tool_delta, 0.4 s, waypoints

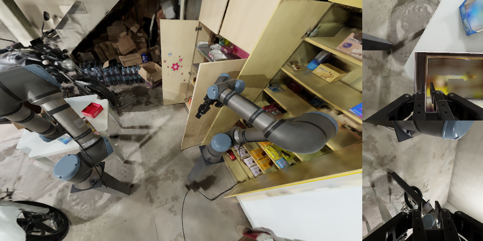R 181 603 506, -50 62 -61, 8 -66 -74, 30. L -748 1011 556, 0 100 0, -78 0 62, 14. Camera 1078, 8 79 61, 99 -11 0

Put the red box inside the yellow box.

R500500500500500500499 L500500466500500500499
